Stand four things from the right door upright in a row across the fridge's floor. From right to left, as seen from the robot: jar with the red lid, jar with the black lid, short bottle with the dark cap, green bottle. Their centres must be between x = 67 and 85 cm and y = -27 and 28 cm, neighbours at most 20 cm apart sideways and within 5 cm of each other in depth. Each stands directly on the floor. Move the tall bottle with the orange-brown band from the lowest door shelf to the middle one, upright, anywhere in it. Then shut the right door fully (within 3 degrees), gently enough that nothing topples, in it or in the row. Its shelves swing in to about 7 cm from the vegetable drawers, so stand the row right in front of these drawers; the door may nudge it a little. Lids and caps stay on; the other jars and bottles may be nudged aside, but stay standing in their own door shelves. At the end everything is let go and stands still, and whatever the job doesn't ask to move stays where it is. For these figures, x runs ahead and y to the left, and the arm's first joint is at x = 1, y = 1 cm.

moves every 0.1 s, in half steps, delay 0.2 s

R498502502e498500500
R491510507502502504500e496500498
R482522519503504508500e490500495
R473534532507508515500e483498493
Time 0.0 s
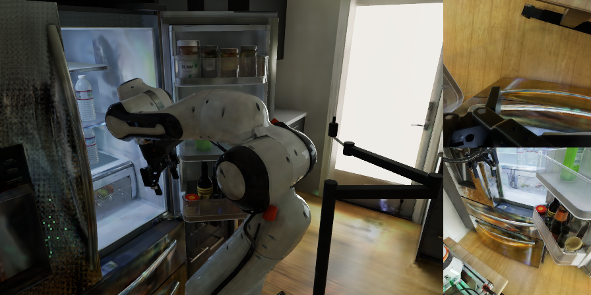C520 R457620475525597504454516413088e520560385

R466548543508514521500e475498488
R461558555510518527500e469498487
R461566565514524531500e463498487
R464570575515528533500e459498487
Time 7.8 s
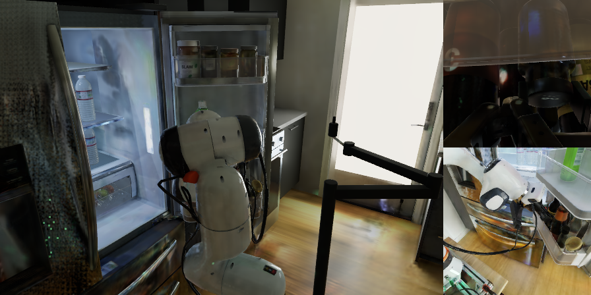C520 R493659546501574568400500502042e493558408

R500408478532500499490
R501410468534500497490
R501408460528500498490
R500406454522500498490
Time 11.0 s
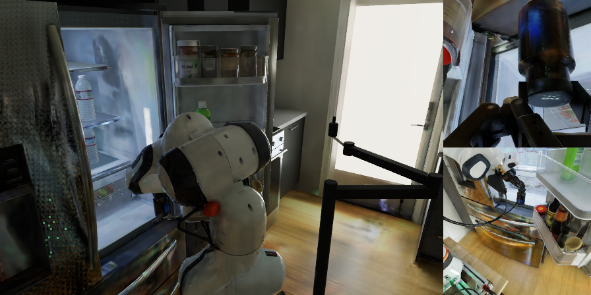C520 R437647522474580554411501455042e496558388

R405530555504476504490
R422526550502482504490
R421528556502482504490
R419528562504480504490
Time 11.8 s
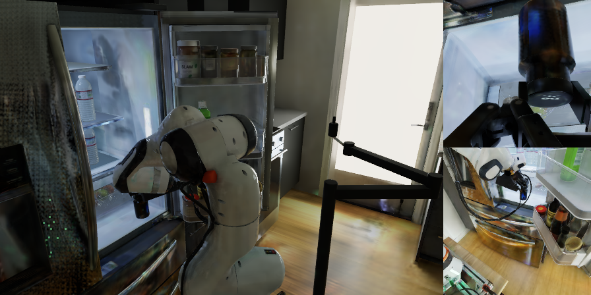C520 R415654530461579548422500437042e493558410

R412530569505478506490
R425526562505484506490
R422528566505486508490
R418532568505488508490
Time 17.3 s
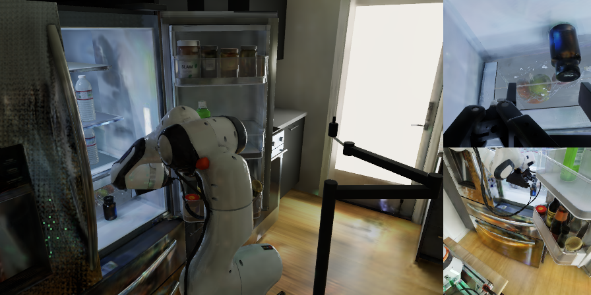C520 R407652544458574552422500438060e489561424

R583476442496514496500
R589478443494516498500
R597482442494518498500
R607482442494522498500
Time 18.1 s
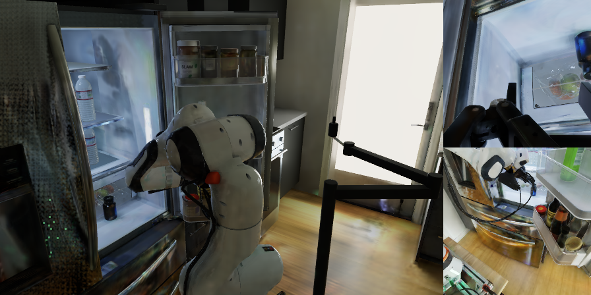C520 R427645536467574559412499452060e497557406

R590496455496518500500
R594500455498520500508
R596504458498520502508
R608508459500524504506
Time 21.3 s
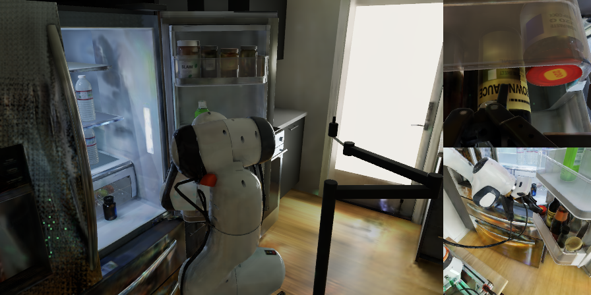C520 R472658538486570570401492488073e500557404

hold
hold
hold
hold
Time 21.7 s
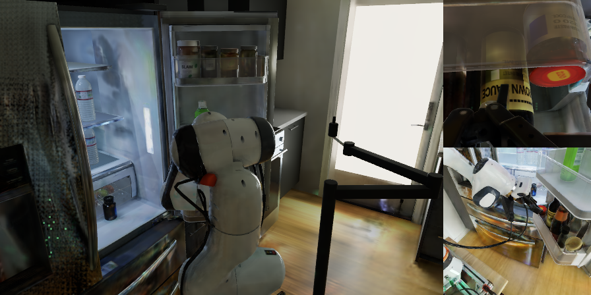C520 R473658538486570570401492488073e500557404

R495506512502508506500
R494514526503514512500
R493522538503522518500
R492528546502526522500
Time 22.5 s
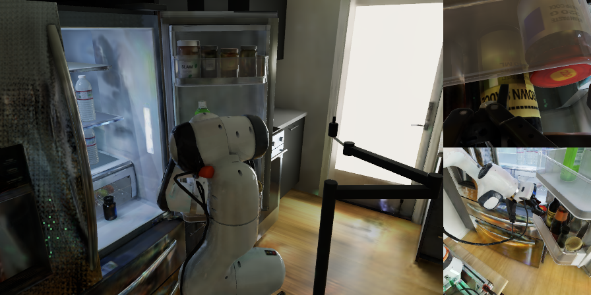C520 R472661544488567573401483499073e498558414

R492514552507512515500
R493508536505506510500
R492506523504500504500
R491506515504496500500
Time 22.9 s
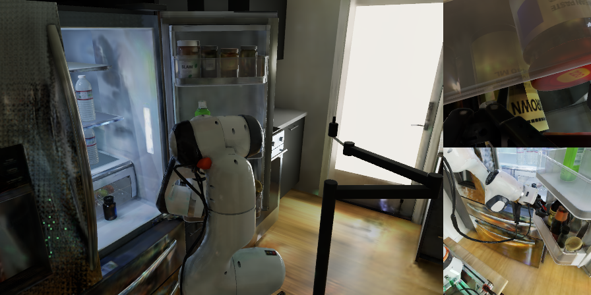C520 R472664551490563577403476507073e496560424

R491508511504492496500
R491512511504490494500
R493510509502492494500
R495506510502494496500
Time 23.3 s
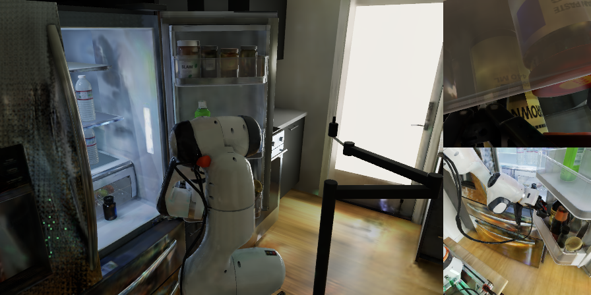C520 R471666553489562578403477505073e496561427

R492504505500494496500
R490504501500492494500
R488504499500490494500
R486504497498490494500
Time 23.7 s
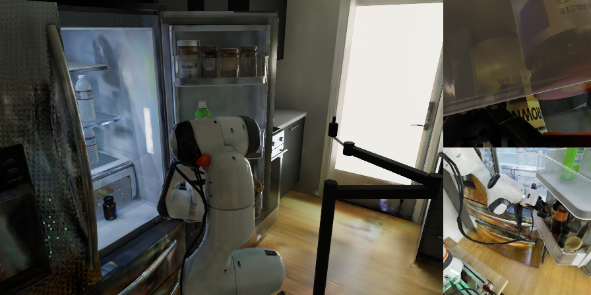C520 R471666553489561578402479503073e496562428

R485504491497488492500
R483504485495486490500
R483504485495488492500
R483506485495490494500
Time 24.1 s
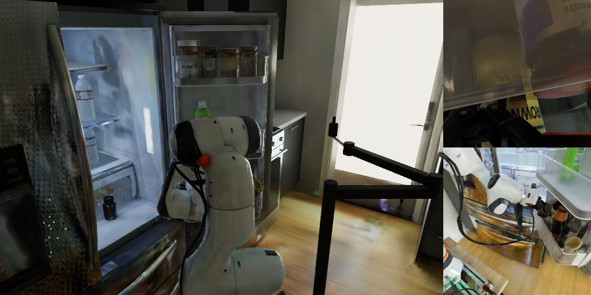C520 R471666553489561578402482501073e496562428

R483506485494492498500
R483506485494494498500
R499506484494496498500
R513506485492498497500
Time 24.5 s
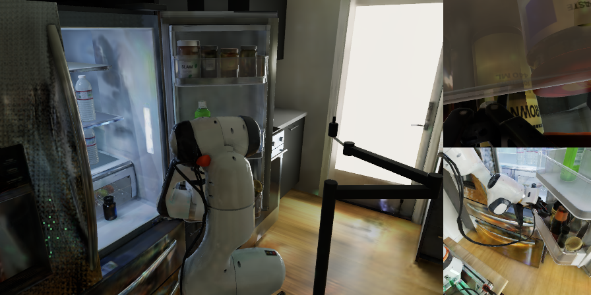C520 R471666553489561579401485498073e496562428

R527506484492500495500
R541506485492502495500
R555506486493504493500
R565506487493506493500
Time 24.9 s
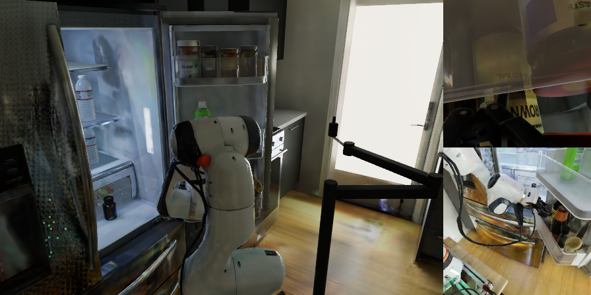C520 R471666553489561578401485498073e496562428

R557508485493506493500
R543508483492504495500
R520496472489496493500
R507482460485490489500
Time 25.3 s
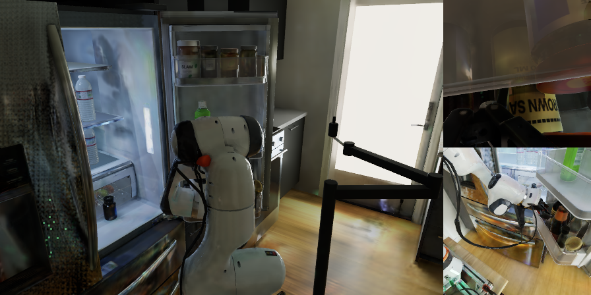C520 R477665554492562578401488500073e496561427

R501474442483486487500
R494472427483482487500
R488474423487482489500
R495480433491488493500
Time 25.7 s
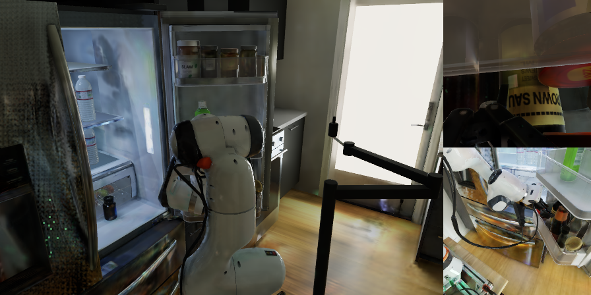C520 R477663552493565575400493496073e497560423

R501482442493490493500
R506484450494494496500
R510486457494494496500
R509486461496496496500
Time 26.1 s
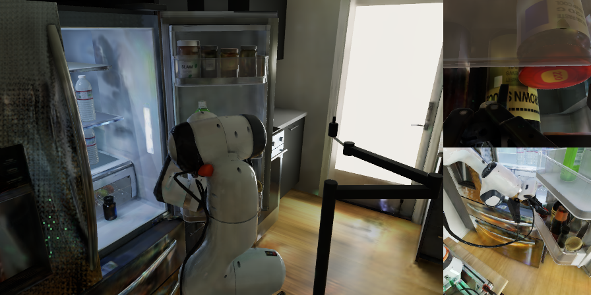C520 R474661545490569572401497489073e497558414

R509486463496496496500
R509486463496496498500
R511486465496496498500
R511488467
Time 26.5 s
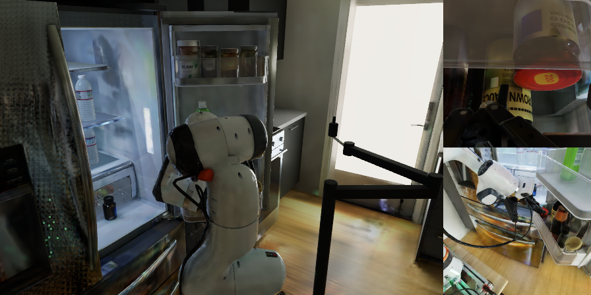C520 R473660541489570570401499486073e497557409

R508488473
R508492479
R507492483
R507494485
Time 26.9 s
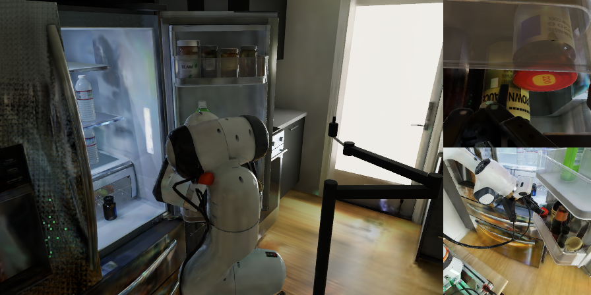C520 R474659539489571570401500484073e497557406

R507494485
R507494485
R507492487
R507492491
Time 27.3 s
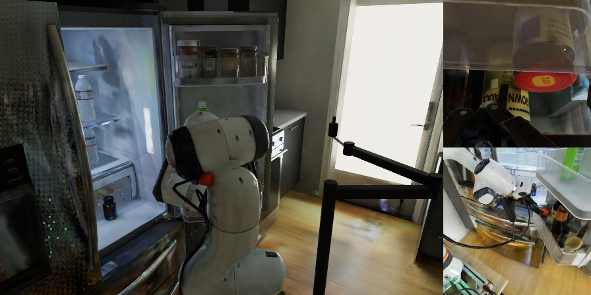C520 R474660538489571570401500484073e497557405

R504496494
hold
hold
R498502502
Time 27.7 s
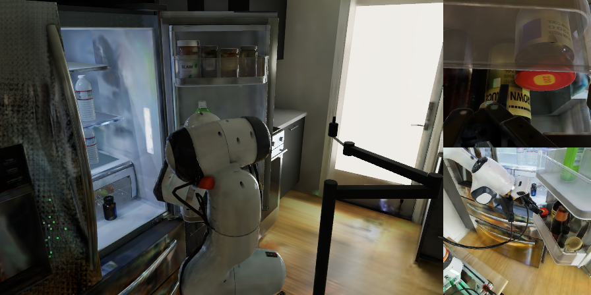C520 R475658537489571569401500484073e498557402

R498502504
R498502504
R498502504
R498502504
R498502504
R498502504
R498502504
R492516521498496500500
R487528535
R486534547500492500500
R490536549500494498500
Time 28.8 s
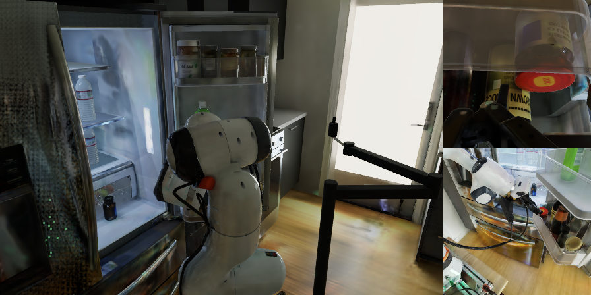C520 R474659537488572569401499484073e498557403

R494534548
R495530542
R493518534
R494508524506502498500
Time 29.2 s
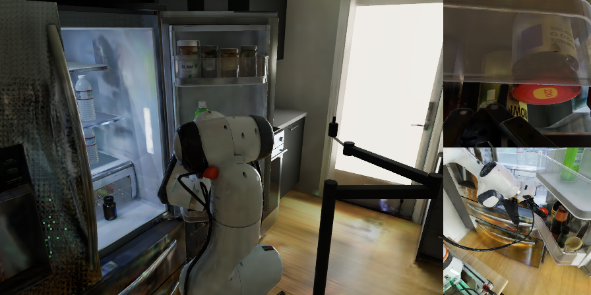C520 R473664541486573566402499480073e500557411

R497500518506502498500
R497496516506500500500
R497494514
R499494512
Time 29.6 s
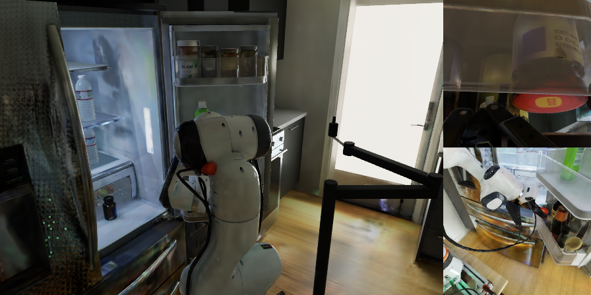C520 R473667543486573567402500480073e500558415

R499498508
R500500506502502498460
R500502504502500500460
R500502504500500498460
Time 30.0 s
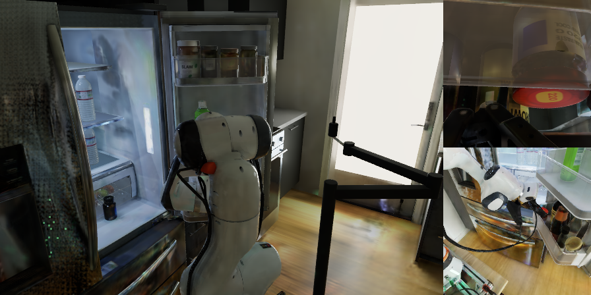C520 R473666544486572568402499481072e500558416

R502502502500500498460
R504502500500500498460
R504502500500500498460
R502488500
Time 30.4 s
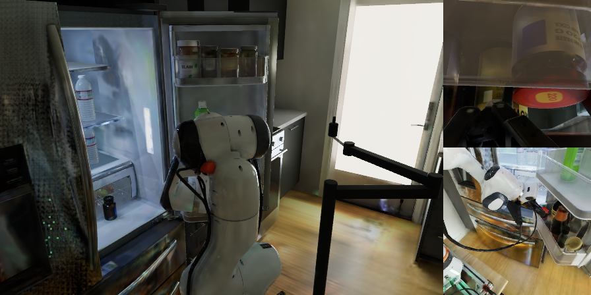C520 R472666545486572569402499481066e499558417

R500474502502500500490
R500474502
R498474504
R500474504
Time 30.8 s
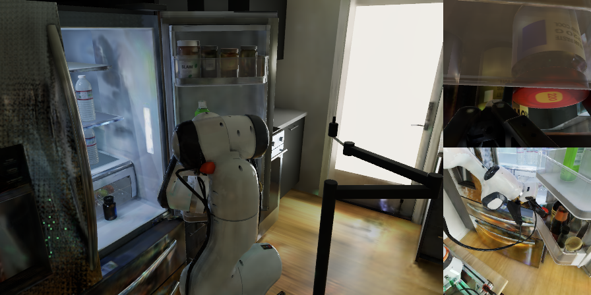C520 R472666545487571569402500482066e499558417

R498476502
R498476502
R498478502
R498478500
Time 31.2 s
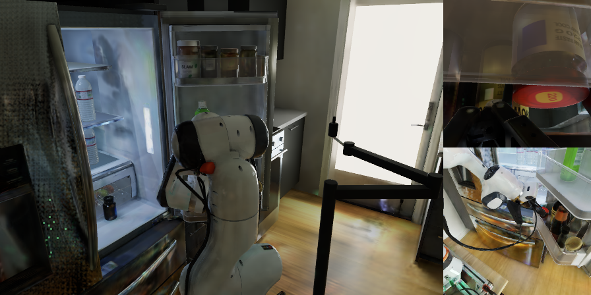C520 R472665545487571569402500482066e498558417

R498482498
R500486494
R500492494
R500498494
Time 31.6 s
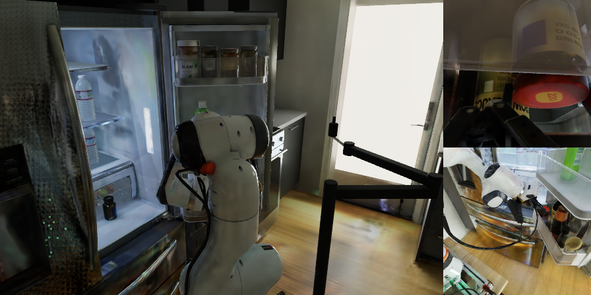C520 R472663546487571569402500481066e499558416

R500502494
R502506494
R502506494
R502504496
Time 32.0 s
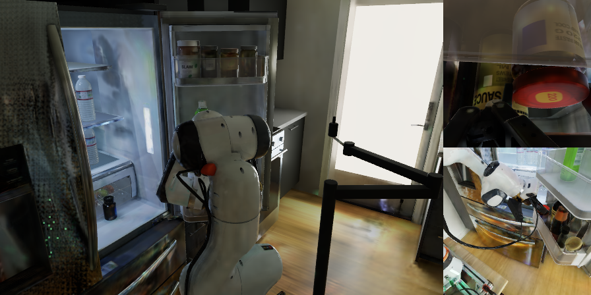C520 R472662546486571569402499481066e499558415

hold
hold
hold
hold
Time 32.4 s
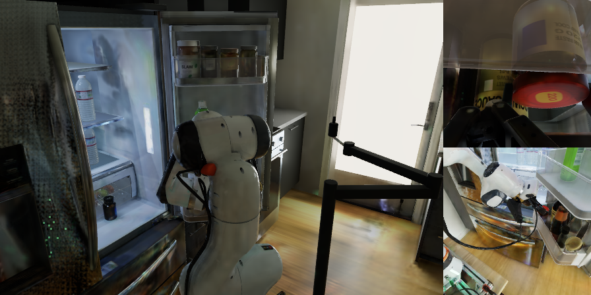C520 R472663545486571569402500481066e499558414

R498476502504500500490
R498454504506498500490
R498428500514498501490
R498412496520498504490
R501408486526498506490
R502410478530498506490
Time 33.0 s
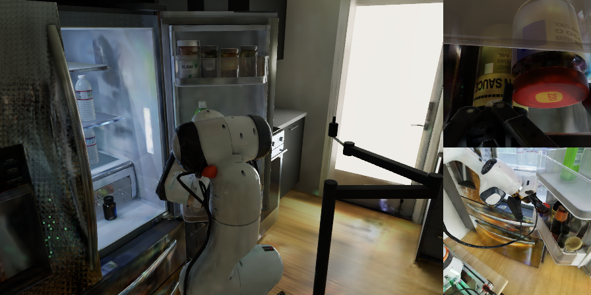C520 R472656546486568572402500481066e500557411

R505420468532498507490
R503428464531500509490
R505438444523500508490
R504446428515500507490
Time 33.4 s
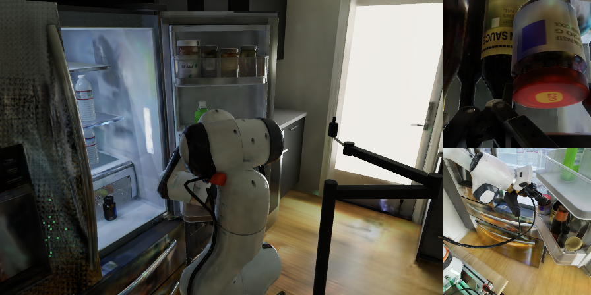C520 R474643544484557581402501480066e505557403

R501456434510498505490
R502454424496500502490
R507454418482500497490
R506456424478498494490
